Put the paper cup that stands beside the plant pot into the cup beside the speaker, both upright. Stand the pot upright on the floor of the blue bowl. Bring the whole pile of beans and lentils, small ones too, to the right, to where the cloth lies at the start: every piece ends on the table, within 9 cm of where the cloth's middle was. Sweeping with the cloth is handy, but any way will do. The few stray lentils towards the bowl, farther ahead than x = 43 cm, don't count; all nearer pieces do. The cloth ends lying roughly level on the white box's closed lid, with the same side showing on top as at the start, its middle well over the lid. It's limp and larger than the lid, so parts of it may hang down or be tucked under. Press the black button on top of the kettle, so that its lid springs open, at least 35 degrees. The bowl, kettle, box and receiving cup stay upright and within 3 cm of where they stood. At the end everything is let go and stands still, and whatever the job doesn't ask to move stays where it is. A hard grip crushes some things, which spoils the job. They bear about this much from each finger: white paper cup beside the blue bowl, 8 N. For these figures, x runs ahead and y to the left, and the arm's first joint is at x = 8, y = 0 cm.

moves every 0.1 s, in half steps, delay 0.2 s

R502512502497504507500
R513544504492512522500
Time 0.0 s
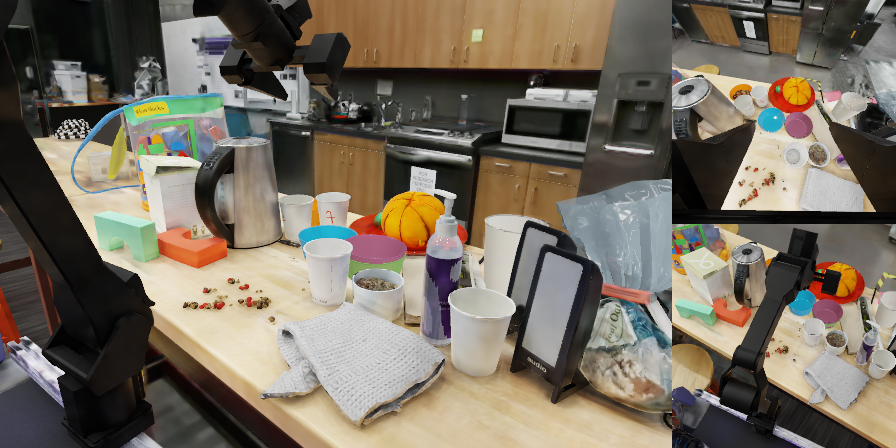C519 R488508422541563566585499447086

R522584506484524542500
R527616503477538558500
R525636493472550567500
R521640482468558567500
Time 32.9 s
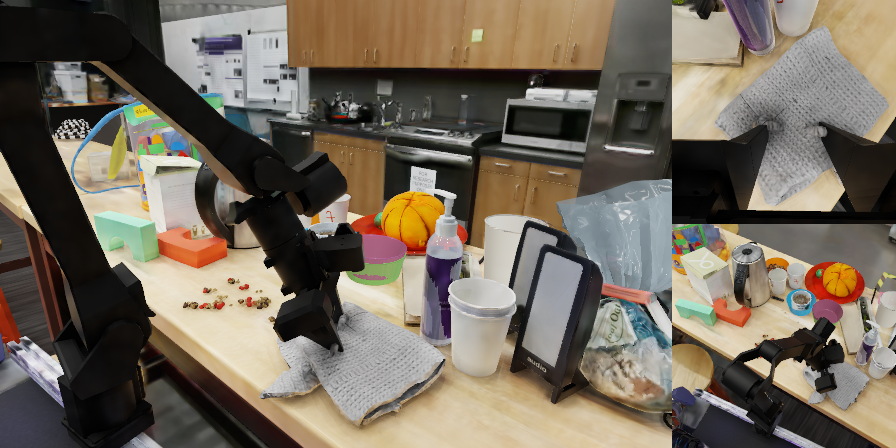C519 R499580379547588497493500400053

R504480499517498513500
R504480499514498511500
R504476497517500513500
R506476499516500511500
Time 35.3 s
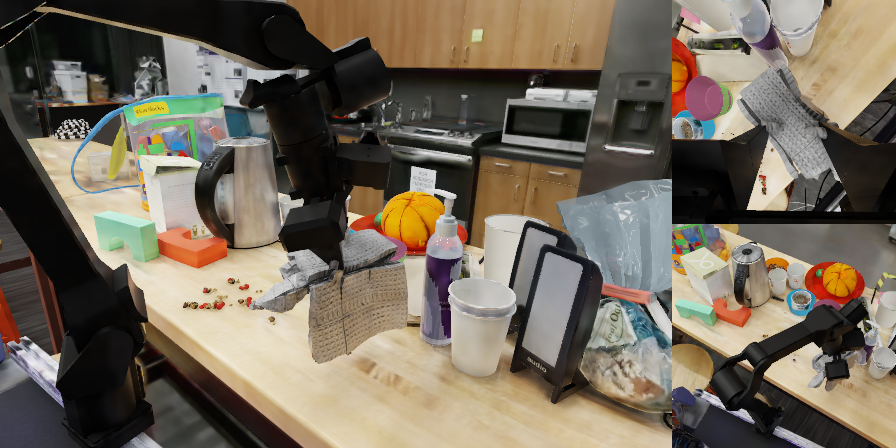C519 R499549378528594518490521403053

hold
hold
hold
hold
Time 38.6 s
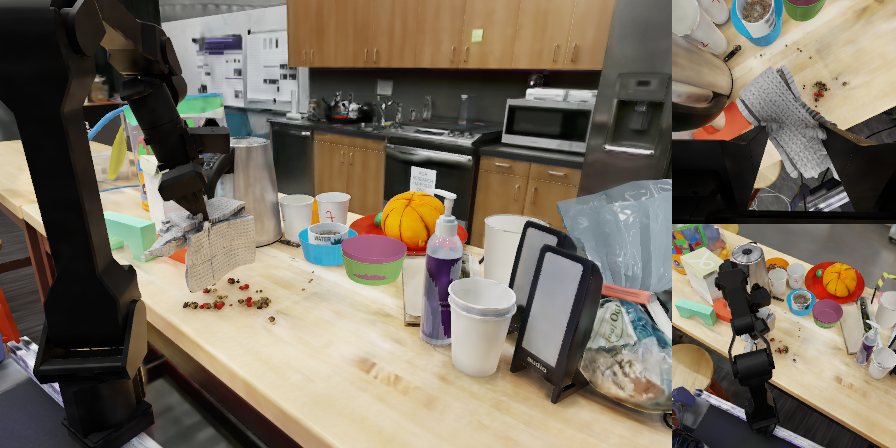C519 R439551423528594521533511406053

R452500503502492498500
R472500501
R490500500
hold
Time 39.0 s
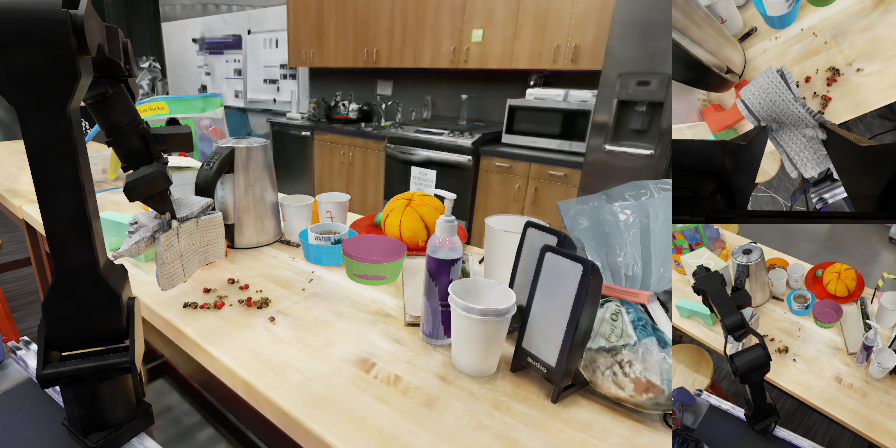C519 R430551423528593524538512408053

hold
hold
hold
hold
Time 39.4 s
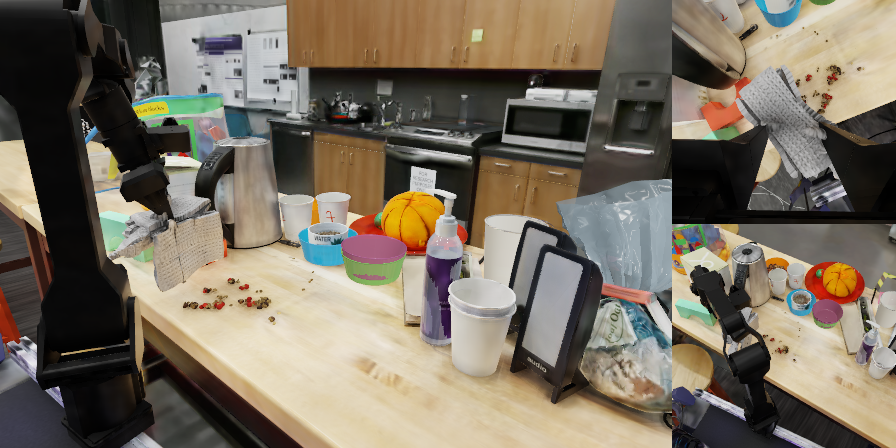C519 R429551423528593524538512408053

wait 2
R498512500
R498524502
R498532500
R496532501
R494530501
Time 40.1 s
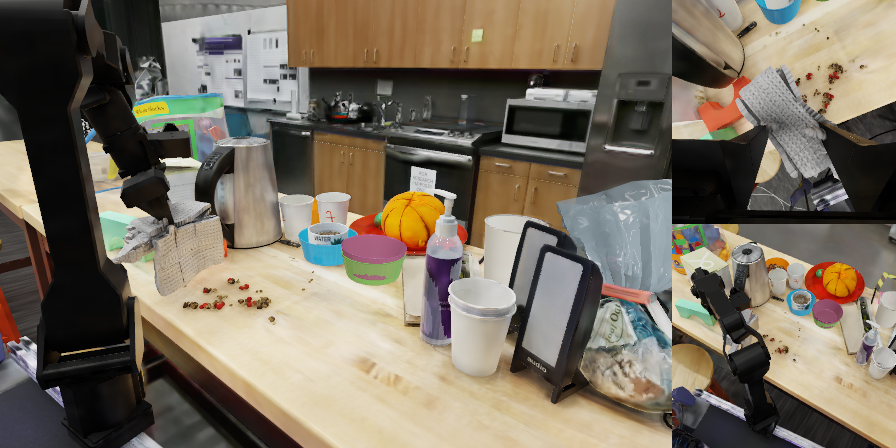C519 R429555423529593524538512408053

R496526499
R487516505
R477508508
R472504512
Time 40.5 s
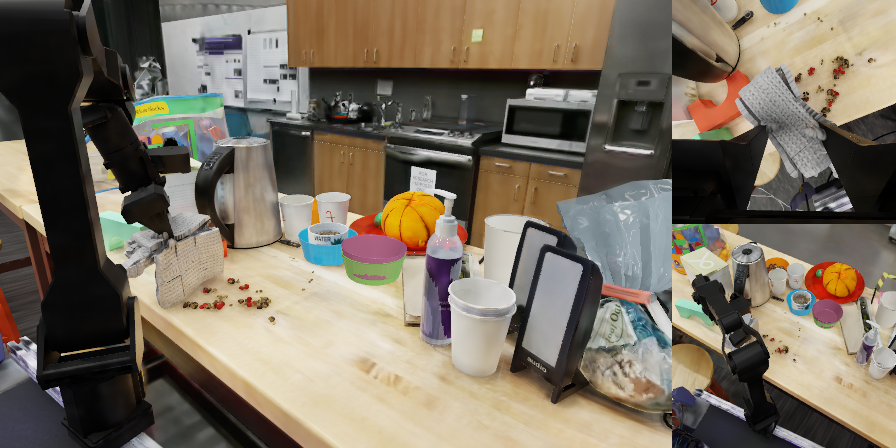C519 R428560424529593524538512408053

R474504511
R474504511
R472502512
R472502512
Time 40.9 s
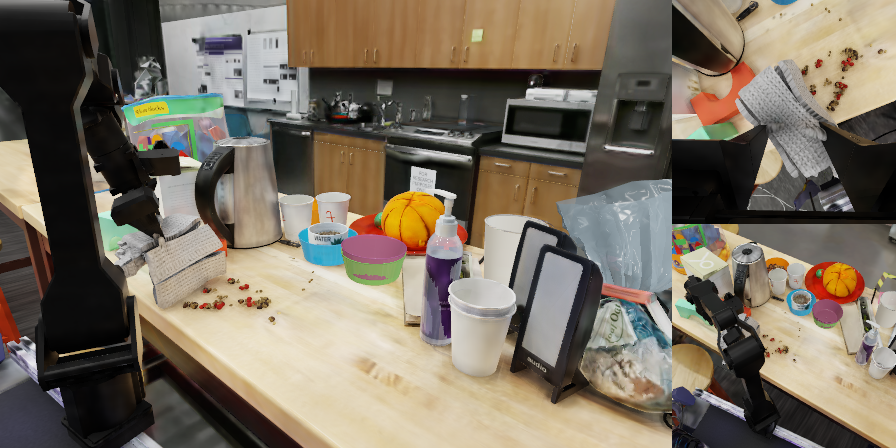C519 R422561426529593524538512408053

R474504511
R475510509502500502500
R475516509503500504500
R476518511503500506500
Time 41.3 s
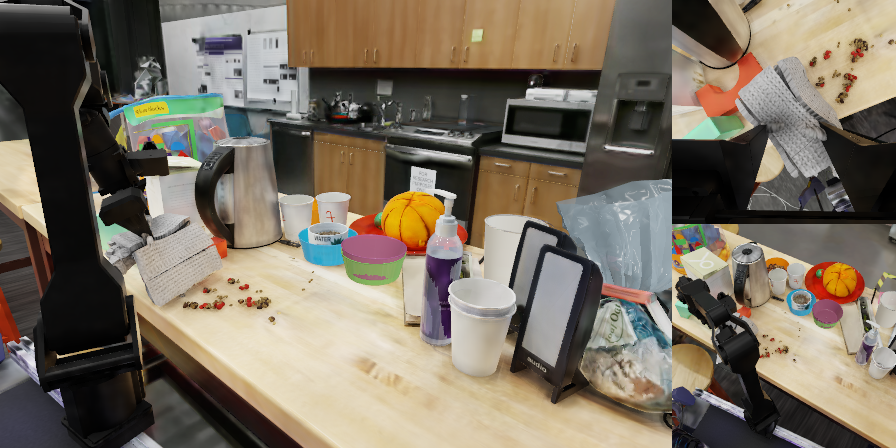C519 R418561428529593524538512408053

R477518508502500508500
R477516508502500508500
R481516508
R487512505503500504500
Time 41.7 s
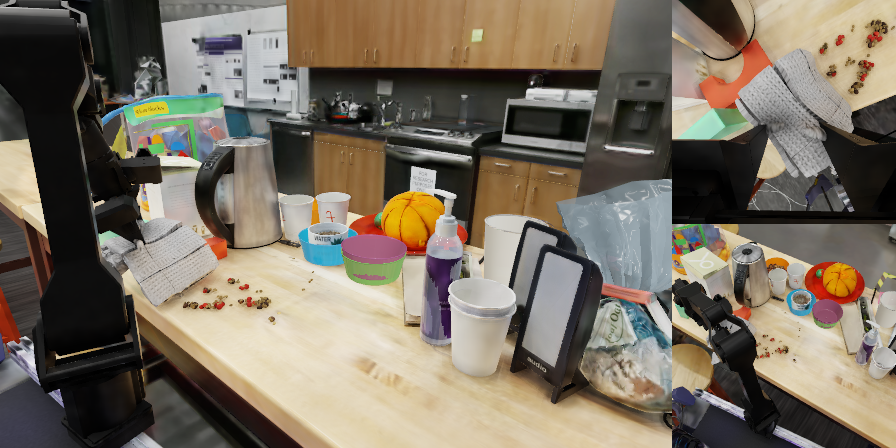C519 R413565430525593526537515408053

R487508505503500506500
R485508505503498507500
R483508505503498507500
R485510505503500507500
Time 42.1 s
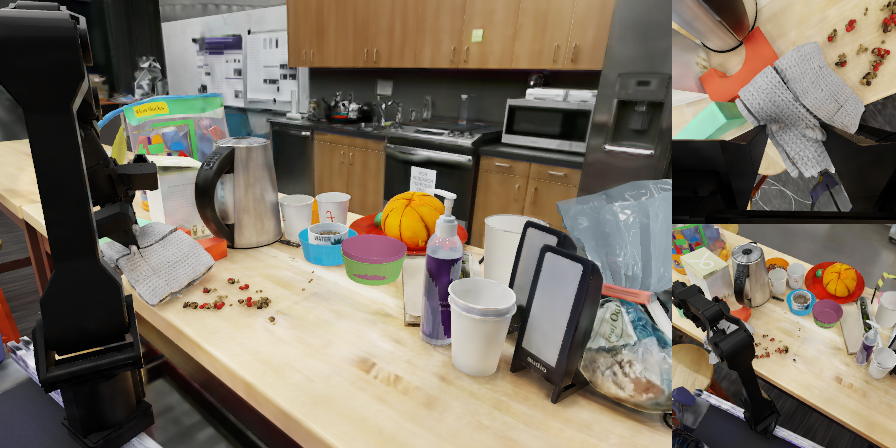C519 R410567431522594527537518409053

R487508505502500508500
R489506504502500508500
R491508504
R491508504501500504500
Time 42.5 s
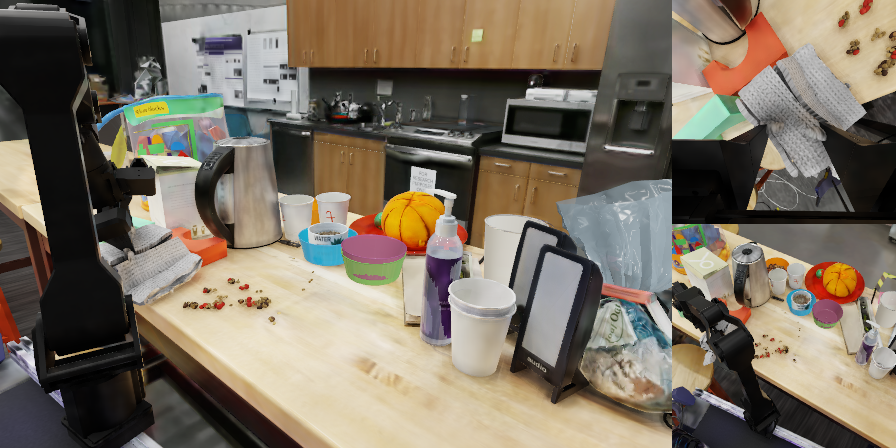C519 R407568432516594529536522409053

R492506502501500504500
R492506502
R494506501
R494508501
